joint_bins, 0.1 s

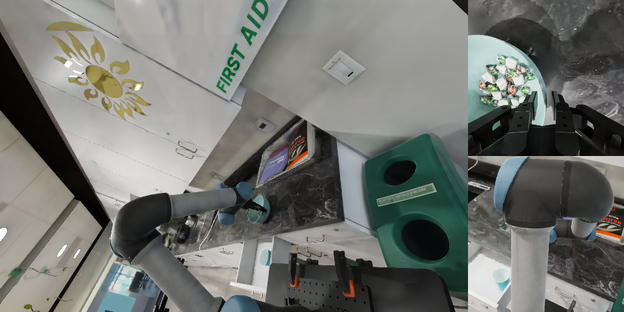R joints -161 -63 119 -153 -81 40, 458 345 270, 7 20 -98, -34 -92 -21, 20. Camera 59 -550 767, 57 79 -22, 24 -42 -88

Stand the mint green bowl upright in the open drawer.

128 128 128 128 128 128 61
